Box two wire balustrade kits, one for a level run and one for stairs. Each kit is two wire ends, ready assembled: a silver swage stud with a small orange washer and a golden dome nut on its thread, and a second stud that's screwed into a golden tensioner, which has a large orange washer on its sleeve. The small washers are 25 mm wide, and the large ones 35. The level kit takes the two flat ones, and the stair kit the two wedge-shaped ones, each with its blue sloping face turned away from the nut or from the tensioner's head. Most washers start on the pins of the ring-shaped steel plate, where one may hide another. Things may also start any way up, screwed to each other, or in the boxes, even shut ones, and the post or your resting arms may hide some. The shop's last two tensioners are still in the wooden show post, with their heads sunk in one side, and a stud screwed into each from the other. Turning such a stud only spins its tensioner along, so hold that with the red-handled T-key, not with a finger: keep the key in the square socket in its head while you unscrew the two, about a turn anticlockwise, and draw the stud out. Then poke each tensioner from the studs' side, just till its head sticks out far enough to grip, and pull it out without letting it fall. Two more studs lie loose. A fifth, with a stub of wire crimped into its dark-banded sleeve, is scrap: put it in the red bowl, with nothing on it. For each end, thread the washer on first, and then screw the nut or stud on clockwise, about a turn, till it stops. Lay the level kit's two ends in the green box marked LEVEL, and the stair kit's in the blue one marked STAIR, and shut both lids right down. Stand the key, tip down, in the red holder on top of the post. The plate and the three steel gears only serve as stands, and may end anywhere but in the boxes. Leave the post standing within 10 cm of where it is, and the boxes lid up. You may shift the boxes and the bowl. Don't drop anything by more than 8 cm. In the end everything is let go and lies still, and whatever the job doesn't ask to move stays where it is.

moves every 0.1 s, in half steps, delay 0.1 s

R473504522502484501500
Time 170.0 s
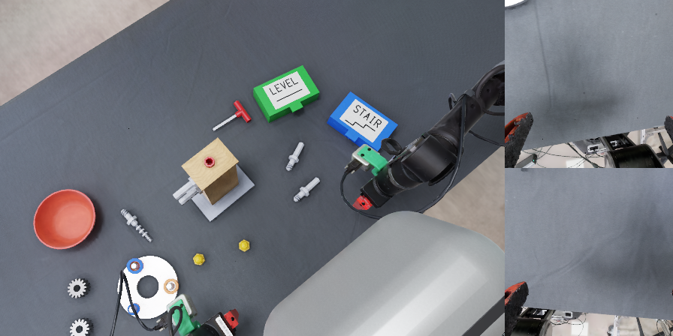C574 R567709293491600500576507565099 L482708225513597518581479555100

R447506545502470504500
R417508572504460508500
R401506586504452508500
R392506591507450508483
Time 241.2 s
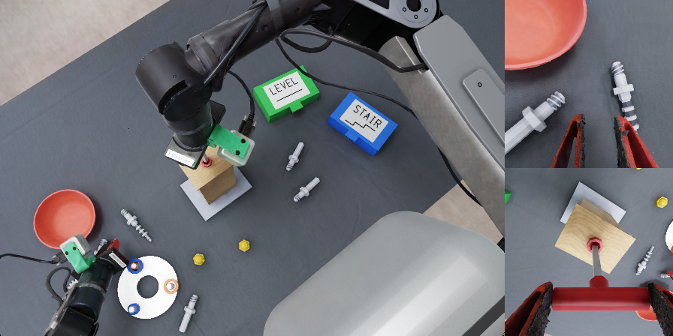C574 R478656302500600501461501408063 L423719269493577563583470546025

L529486558441484495500
L526488555438486498500
L525492547448488498500
L523494543458490498500
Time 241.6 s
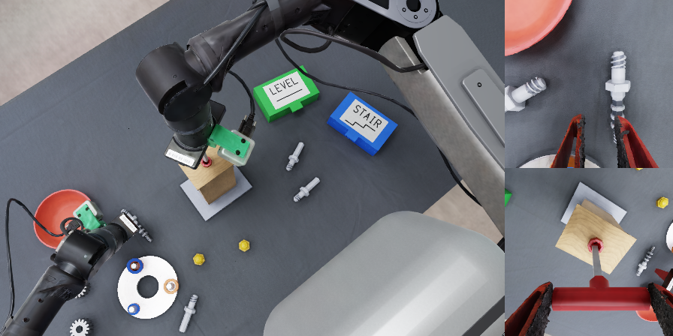C574 R478656302500600501461501408063 L429720277492598518574493567025

L515504527478494499500
L504510518
L495506504
L494502498
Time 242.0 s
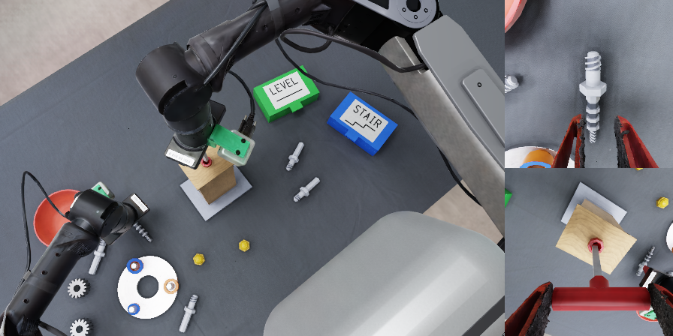C574 R478656302500600502461501408063 L433721280493599509573499569025

L493496500
L492494501
L490494500
L493496500
L496498499
L497498500
L497498500
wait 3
R498496496 L498528499497498498500
R496490495 L499558494494494495500
R498492496 L503566492494496495500
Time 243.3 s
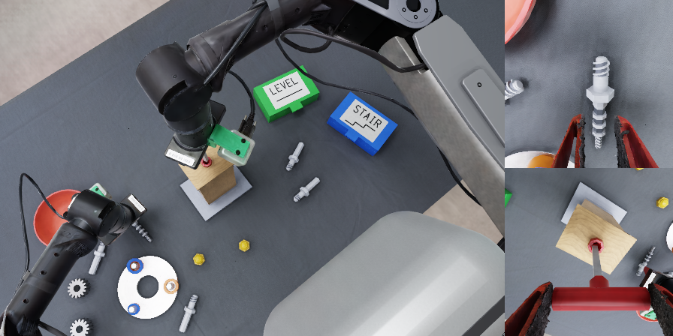C574 R478656302500600501461501408063 L430724280492599507571500570025

R498496496 L515556497
R500500500 L514530501
R502506501 L515528497
R502510501 L516528495500500497476
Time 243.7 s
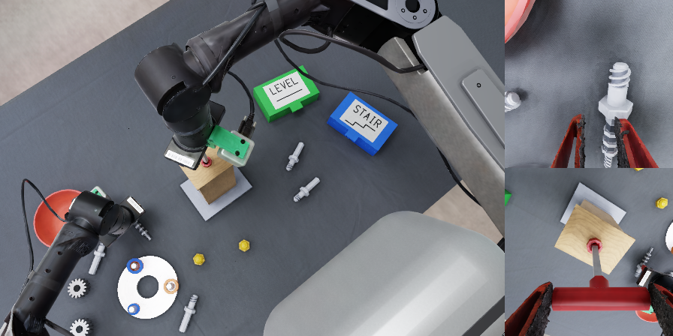C574 R478656302500600501461501408063 L428728280493600506570501571025

R499512502 L518528493500500497476
R500516500 L511528486497500498488
R500520497 L507528480495498496500
R498514499 L507528480495498496500
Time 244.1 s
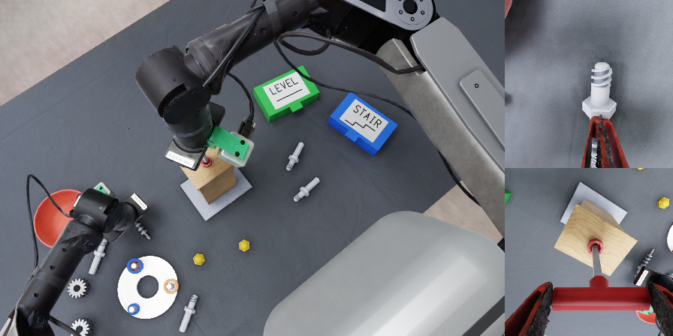C574 R478658302500600502461502408063 L430728282493599508572500570000

R498508499 L507528480495498496500
L507528480495498496500
L507528480495498496500
L506496479495498496500
L506464479495496496500
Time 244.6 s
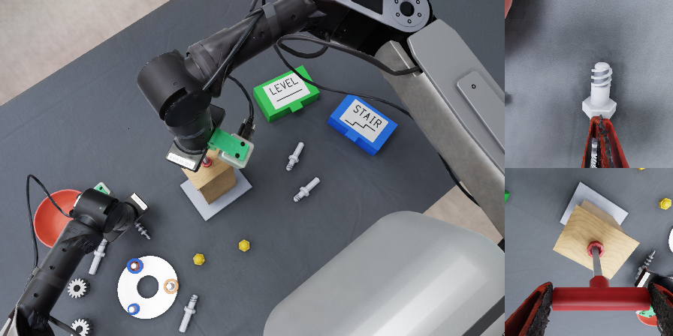C574 R478660302500600502461502408063 L430728282493599508571499570000

L501468483
L497478500
hold
L504502498
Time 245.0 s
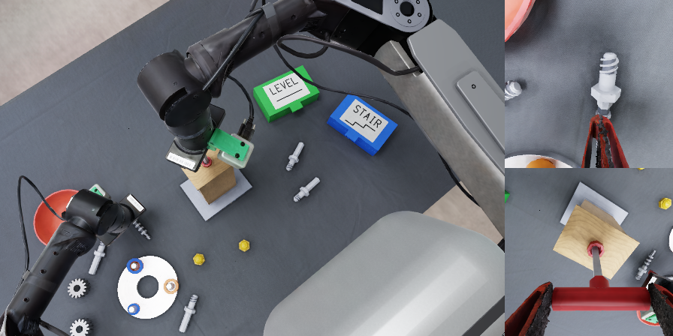C574 R478660302500600502461502408063 L430724280494600507570499571000

L504504495
L504504495
L504502498
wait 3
R502512501497502500490 L501502498500500500525
R500524503494502498490 L501502498500500500525
R502522504 L500500500500502500518
R500512503
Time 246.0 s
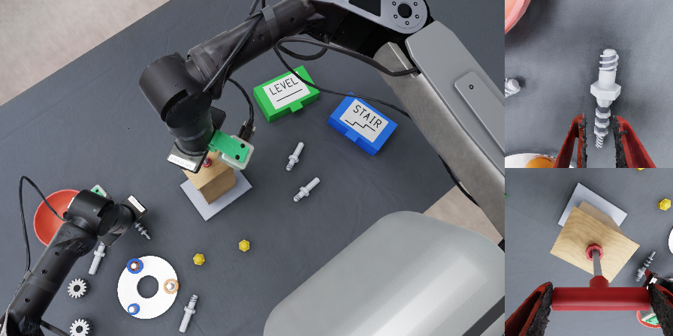C574 R478662302501600500461501408063 L431724280494600506570499571024

R502502501498500499518
R502500501500500500518
R500500500500500500513
hold
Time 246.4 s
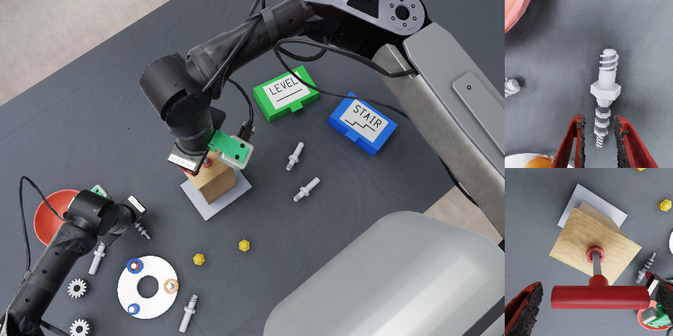C574 R478663302501600500461500408079 L431724280494600506570499571025

hold
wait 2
R501464498
R501428498
R496438502 L500486500
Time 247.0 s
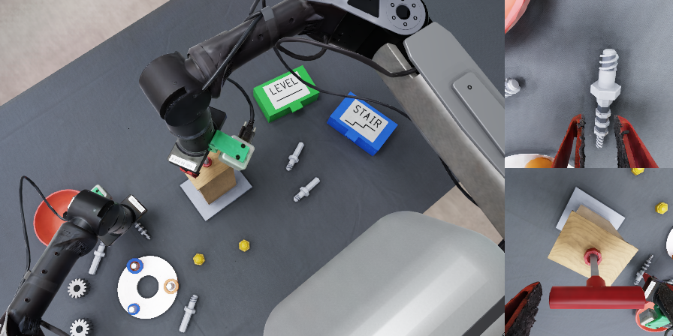C574 R479661301502600498461499408079 L431724280494600506571500571025

R496466505 L500470500
R500492500 L500474500
L496484502
hold
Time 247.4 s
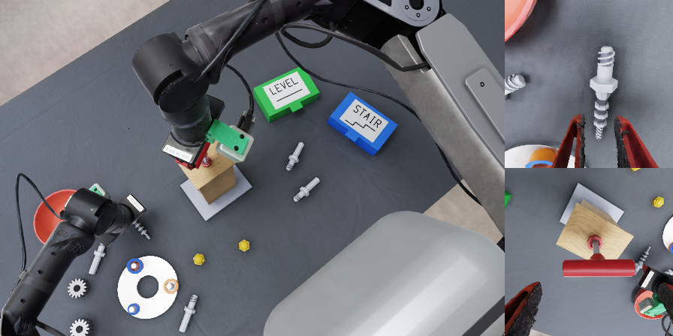C574 R478654302500600499460499408079 L431721280494600506571499570025

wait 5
R516478512512510507500 L504524508498500499500
R530454523526522515500 L507548513497502498500
R557440544538536529500 L509558512
R576436566542550540500 L517558508
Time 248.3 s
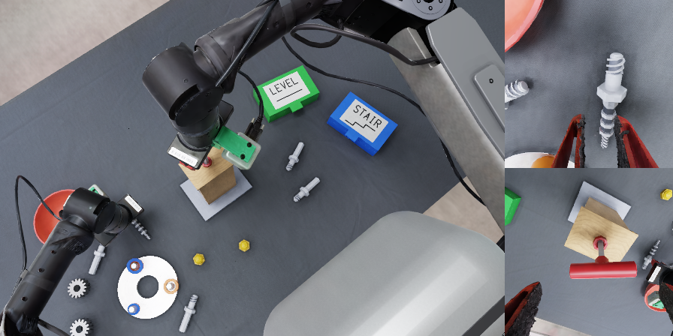C574 R482651303495599510450507414079 L430725280494600504570501571025

R597452577531562552460 L509542505
R608466583522570560460 L504532501
R615484586506576565460 L504518501
R616496582496578568460 L506510502
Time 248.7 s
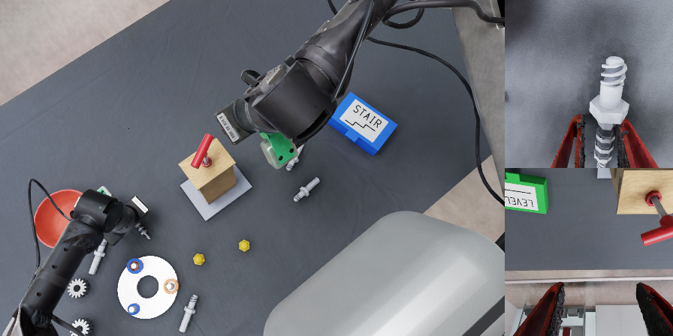C574 R498643315472588537416495446041 L431732280495600504571501571025

R604512575487574560465 L505506504500502500476
R592526563480566553482 L505506504500502500476
R575544550474562543500 L503506502500502500488
R565558540470560540500 L504506501500502500489
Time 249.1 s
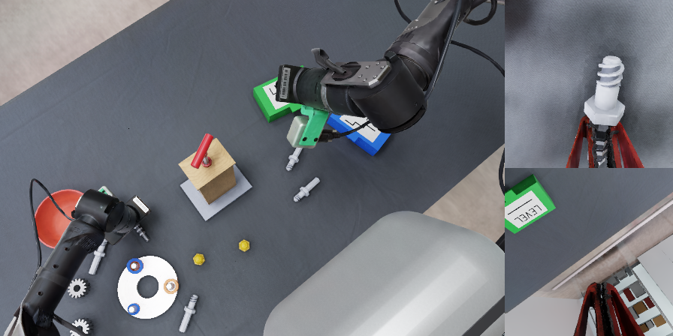C574 R515644327458577547411455494000 L431732280495600504571501570013

R550584531463566542500 L504506501500502500489
R545606524456574544500 L504506501
R538630516449582544500 L503504500
R533640513446588544500 L503504500
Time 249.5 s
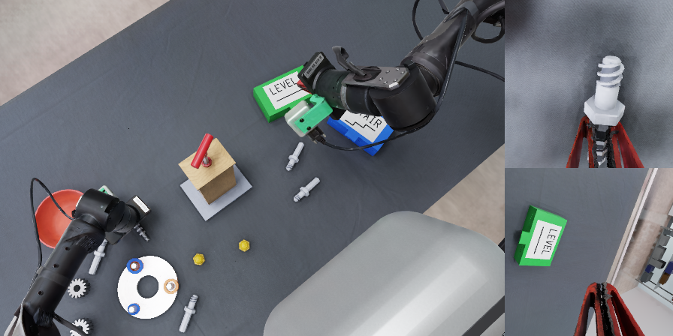C574 R523658333456575549442434548000 L431732280495600504571501570013

R531646509449588544500 L501472498
R532646507452588543500 L500440497
R532648504453590542500 L496446499
R532648502456590541500 L485462506
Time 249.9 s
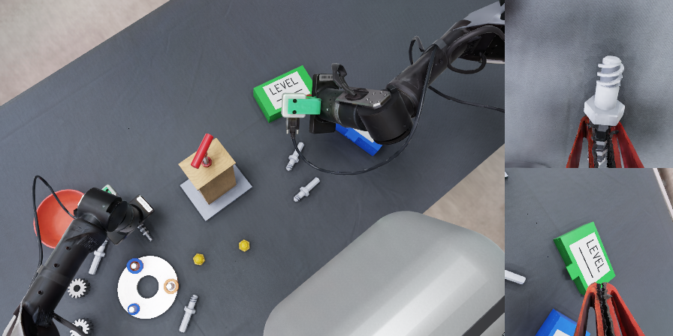C574 R526682336458576550510449586000 L434729281497600504573500569013

R530648500462592544500 L486482499
R530648498464592543500 L488488496
R525628494473572535500 L490488497
R519604495482554527500 L490490500
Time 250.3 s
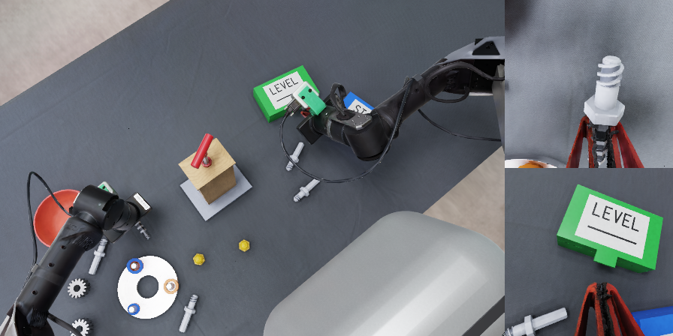C574 R531706339466576555575486565000 L433726281496600504573500569013

R511572496489536517500 L494492501
R504552498493522510500 L499494502
R497532500496508505500
R495524506
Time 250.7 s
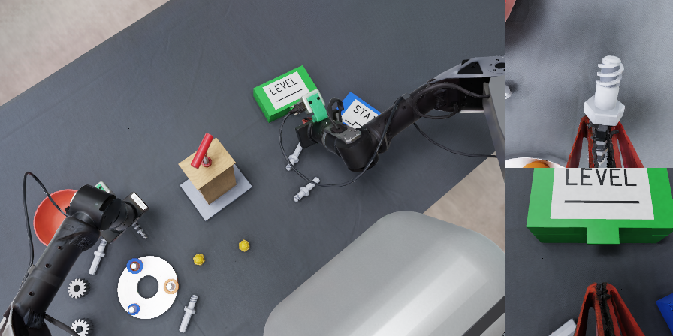C574 R533718339471576558589499545000 L431725281495600504572500569013

R496514505
R499506502
hold
hold
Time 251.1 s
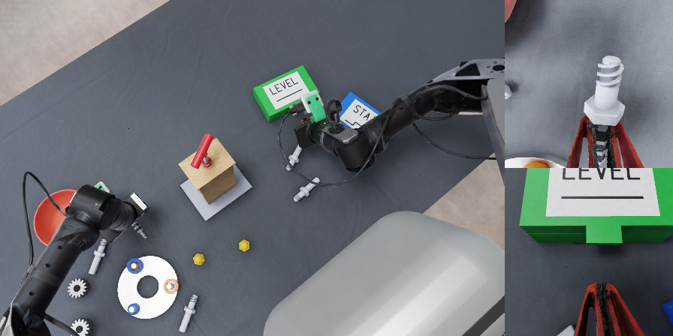C574 R532720340471577558589500545000 L431725281495600505572500569013

R492508517 L493466500499506502490
R487516533502498501500 L484434501496514505490
R489522544 L465402506497524508490
R487522543 L457392507495530509490
R489518534 L445410506495526509490
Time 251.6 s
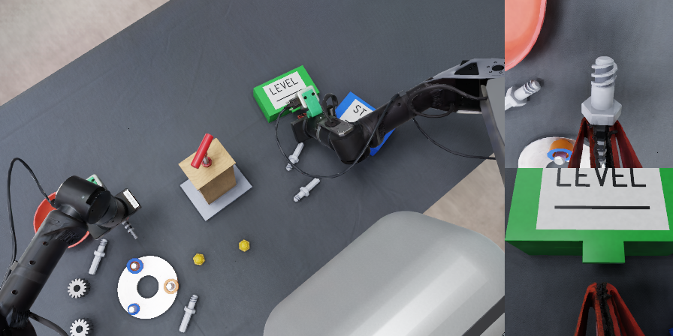C574 R531724346471576557589500546000 L428713281493600501580505559011

R489514524 L441432505498520509490
R493498512 L431460505497518508490
R498484506 L424474504494520508490
R498462509 L415492505494520508490
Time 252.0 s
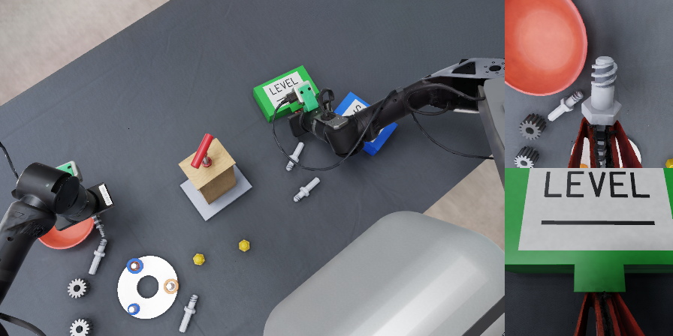C574 R529726349471576557589500546000 L414700281487599500590512542011

R495448514 L414506507497522508490
R492436524500500500500 L424522507497520508490
R488432531 L435532506495518506490
R484432538494500498500 L456544504496516505490
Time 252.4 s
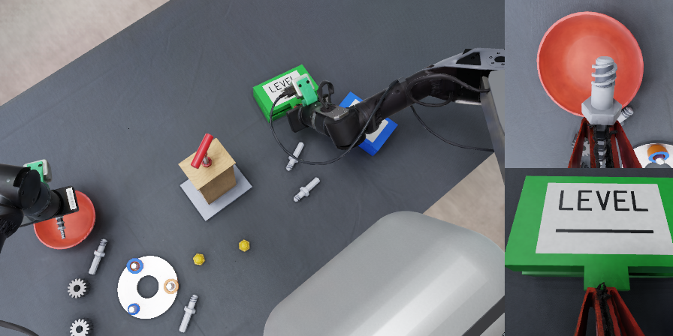C574 R528719350471578555588500547000 L399701281482598499594518529011

R481438541488500493500 L468550503498514503490
R475438549485502493500 L482546501496512502490
R471440554485502493500 L489540501497508500490
R469444557485502493500 L499532504
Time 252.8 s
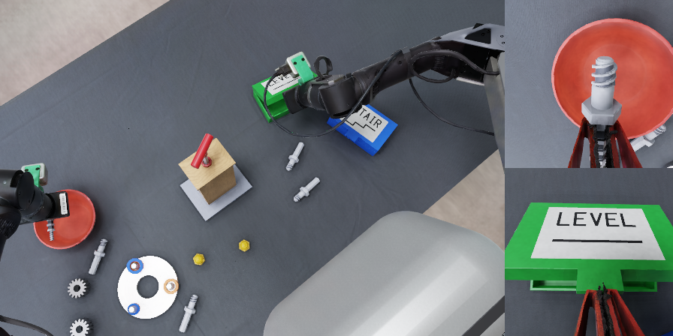C574 R526710356477586546588499547000 L392708282479598498596521520011

R465450556484502495500 L502528504
R463458555484502495500 L502520501
R463466555482500494500 L502512501
R459476557480500493500 L502508501
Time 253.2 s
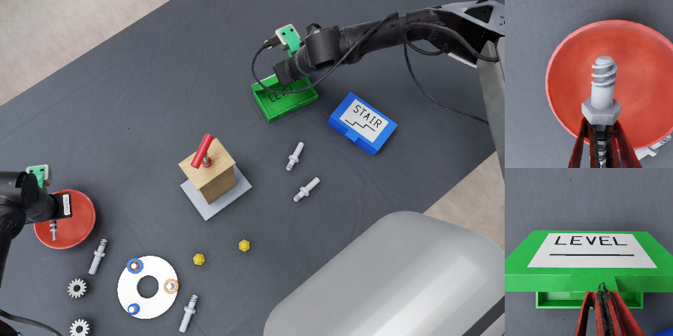C574 R522704366483593534588499547000 L392711282480598498596520519011

R457484560479502491500 L502506501
R458492551482502491500 L502506501
R460500542483502492500 L502506501
R471500521490500497500 L502506501
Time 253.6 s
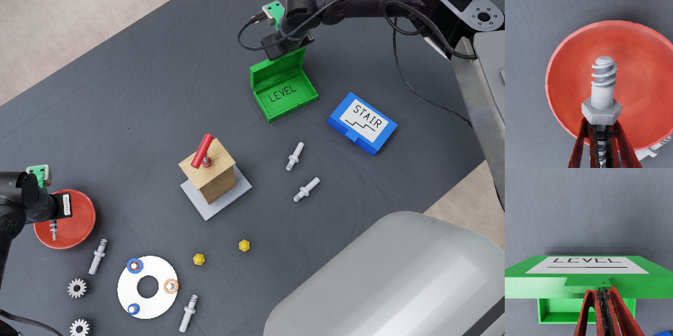C574 R517703377490598520589499546000 L392711282480598498596520519011

R482496504 L502504501
R489496494
R497496500
hold
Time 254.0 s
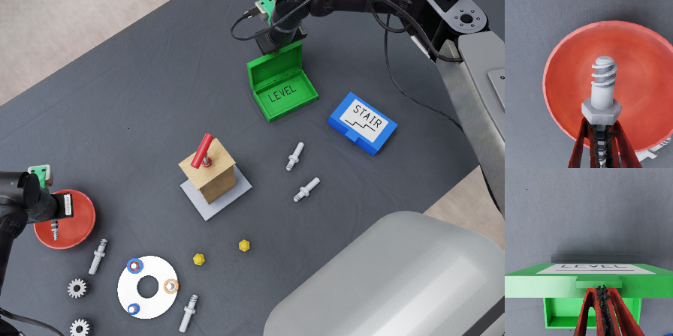C574 R514703379491598517589500546000 L392712282480598498596520518011

hold
hold
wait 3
R510476487506492499500 L504528498
R519450472511482499500 L508558496
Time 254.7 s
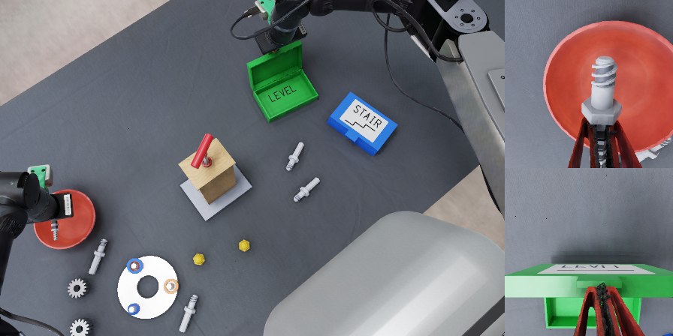C574 R514703378491598517588500547000 L392712282479598499596521518011

R536436460530454500500 L510576493
R553434460546432503500 L508574493
R575450444550424501500 L501554498
R590464438553430500500 L500540500
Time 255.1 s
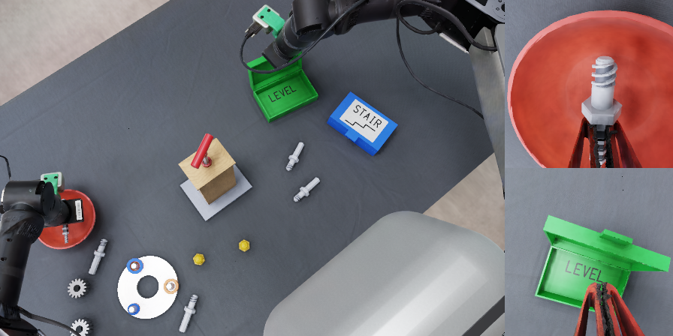C574 R517691367480592534564486575000 L393725281479598498596520518011

R602478422553434500500 L500520500
R613494408550438498500 L502508501
R618506402544448496500 L500500500500500500514
R620514400540456493500 L500500500500500500513
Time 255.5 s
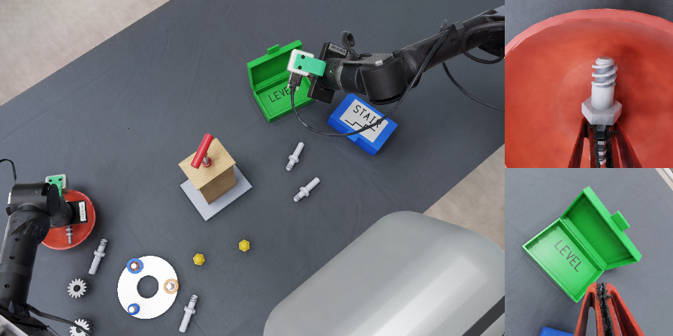C574 R531684351456574551523454586000 L393729282480598498596520518012

R612528407532466492500 L500500500500500500511
R605542412523474487500
R588560424515480481500
R576572427510482480500
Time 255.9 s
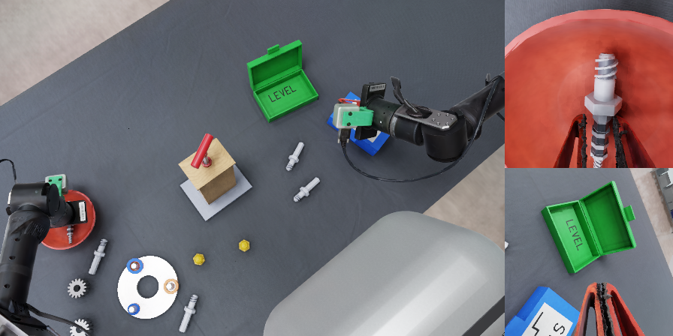C574 R548685335445562556501433574000 L393729282479598498596520518023

R563594438510482477500
R556614440512482474500
R552634442518482473500
R546646440522480471500
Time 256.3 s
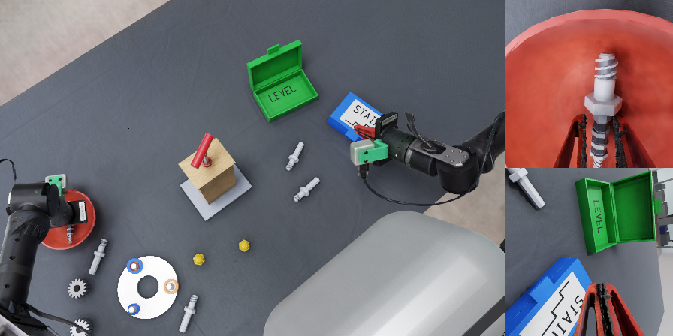C574 R558699327445560559483423562000 L393729282479598498596520518023

R538630444518482476500
R525604451513486483500
R513570467511490489500
R504550478506494492500
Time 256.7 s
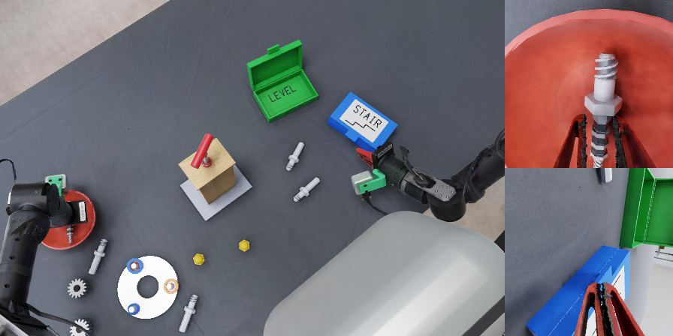C574 R564719321447557563466418546000 L393729282479598498596520518023

R495532491
R490522503
R492510504
R496504499
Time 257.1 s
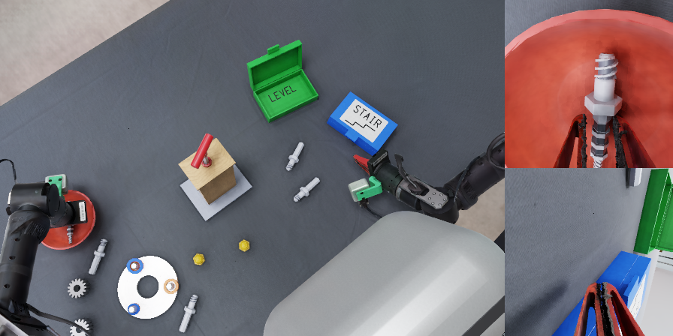C574 R564725320448558563463418544000 L393729282479598498596520518023

hold
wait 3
R501506518 L501466498
R502512540500496500500 L500432497
R503512555 L505410504499514502500
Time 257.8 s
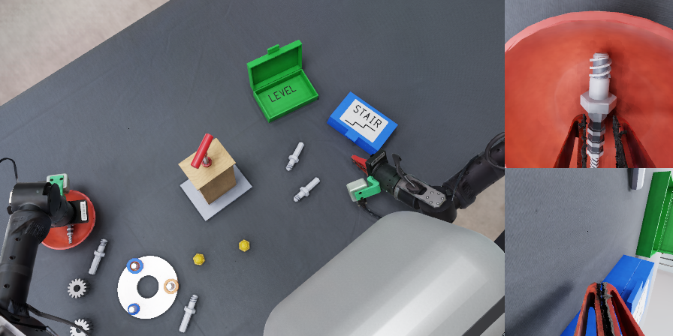C574 R563727320446558561463419545000 L394726282480598498596520517023

R505510562 L506406505499526502500
R495508546 L540412510497544498500
R488506531 L563414516495556496500
R491490515 L587412524495566496540
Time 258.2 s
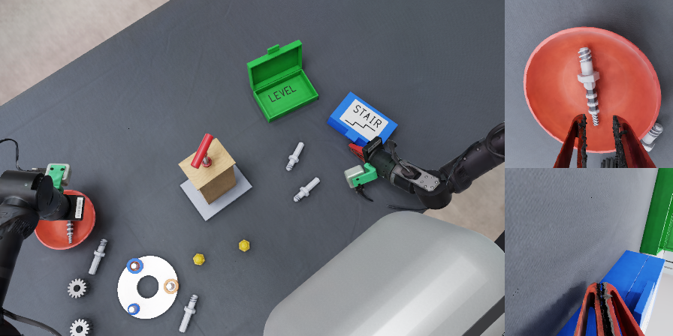C574 R563729329447558562462418544000 L400710284481598501598519494023

R495476509 L604410529495572496540
R498460506 L610410531492576497540
R501448508 L608412530492574497524
R504440518 L611412532495574496512
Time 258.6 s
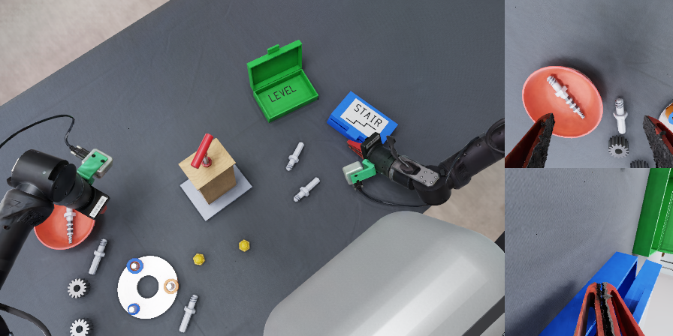C574 R561725330446558561462419544000 L419694288486599504583514446073

R509438525 L616412533495576496500
R518432536498500496500 L612412531494574498500
R524430544493500492500 L614412532494574498500
R533428556489502484500 L614412532494576498500
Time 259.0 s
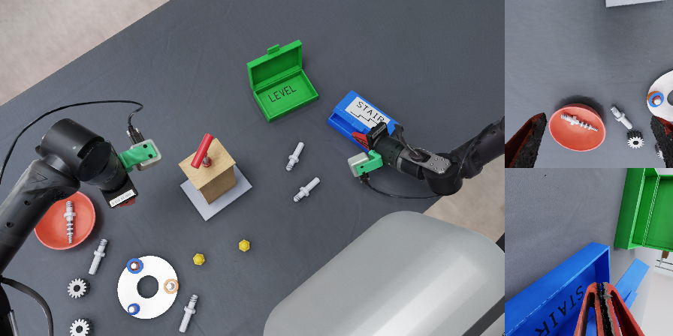C574 R562716332447562558460421547000 L441678294492600506545508411080

R538432559483502479500 L614412532494574498500
R536436565481504478500 L614414532494572498500
R535440572485506481500 L614414532494574498500
R530448569483506482500 L598428527494562498500
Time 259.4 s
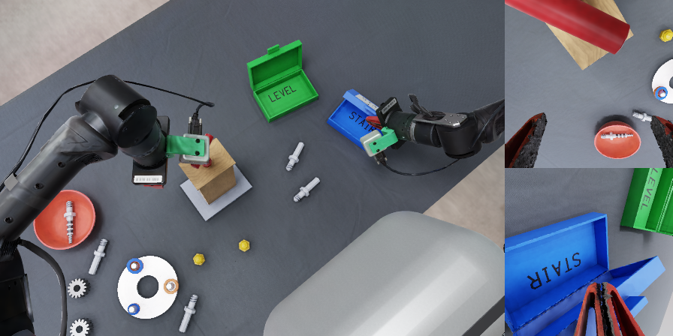C574 R569708339458579545447439558000 L464663299499600503492503400080

R532456570482506481500 L583442523496548499500
R530466569479504481500 L556466515497532500500
R530474569477504480500 L535480510499520502500
R530486563479504481500 L520500503499510502500
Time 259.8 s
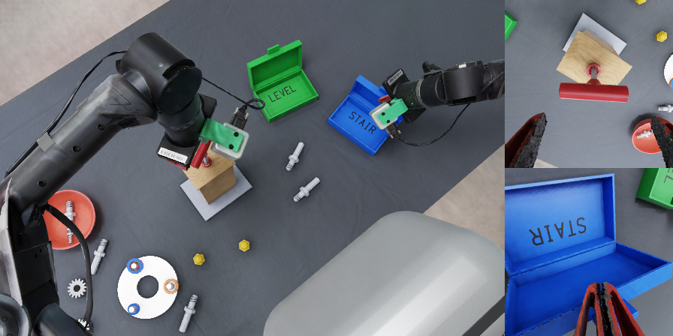C574 R577704349473591530439460568000 L478654304501600501462501407080

R521494554481502483500 L512512501
R507498530490502490500 L506512499
R495496514 L501508498
R494498501
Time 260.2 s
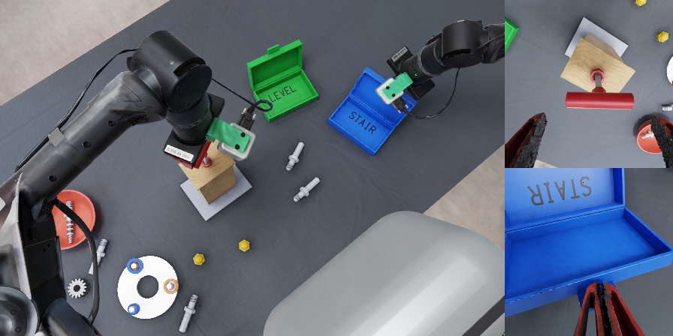C574 R582703358483596521437473573000 L480654304500600501460501408080

hold
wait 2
L496532499498496499500
L490560500
L494564498
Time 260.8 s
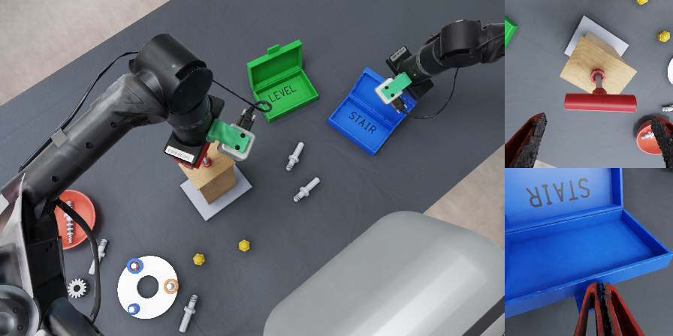C574 R581703358483596521437473573000 L479658304500600501461501408080

L498548496
L497522498
L498506499
L500500500500498500469
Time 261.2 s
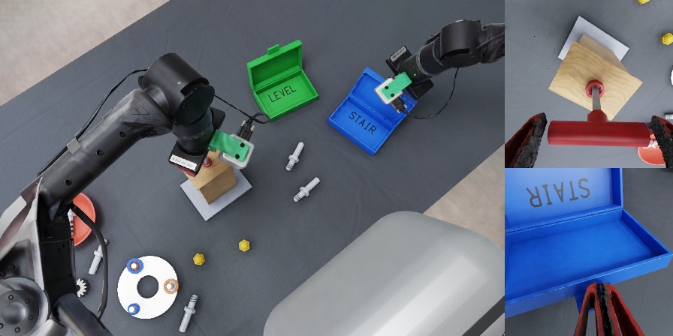C574 R581703358483596521437473573000 L479666303500600499461499408080

L499498502500498500469
L499498502500500500481
L499498502500500500485
L500500500500498500486
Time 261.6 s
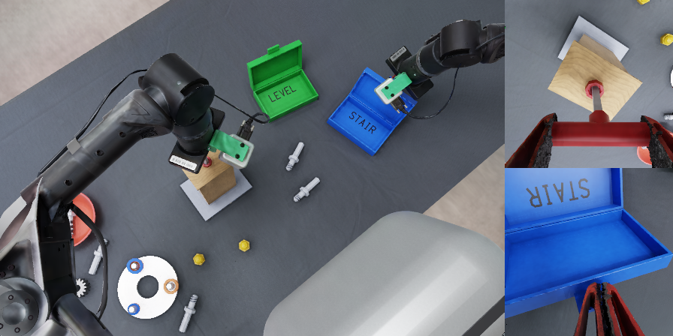C574 R581703357483596521437473573000 L479666303500600499461499408064

L500500500500500500486
L500476500
L502454501
L500438503
L498436503
L499462502
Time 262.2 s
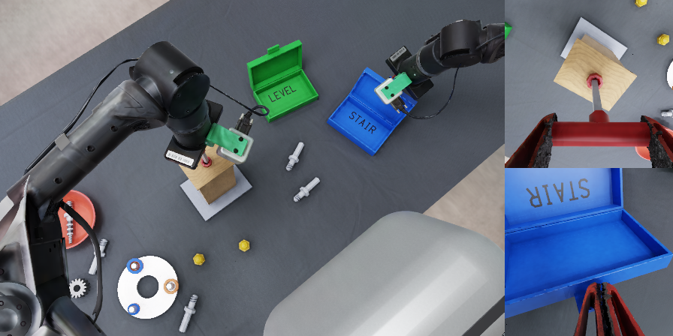C574 R581703357483596521437473573000 L479658304501600499462500408064

L499484502
hold
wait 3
L489472491501490486490
L478446483500480470490
